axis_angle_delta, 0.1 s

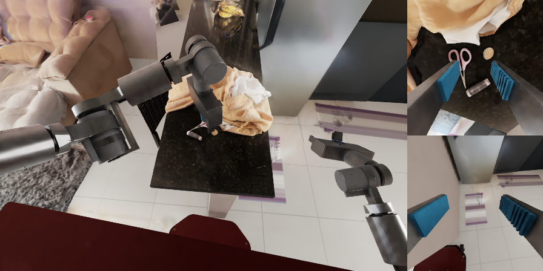R 507 -369 -51, 72 0 -69, -1 -100 -1, 74. L 445 73 44, 5 -8 -100, -82 -57 0, 47. Base. Head 10 59. Camera 60 16 600, 51 10 -85, 18 -98 0

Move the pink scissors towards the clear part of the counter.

right rotation: 0.19 0.87 -0.45 0.1
left position: 3.0 0.6 0.1; rotation: 0.06 -0.12 0.99 4.0; gripper: 5.4
base: 0.0 0.0 0.0
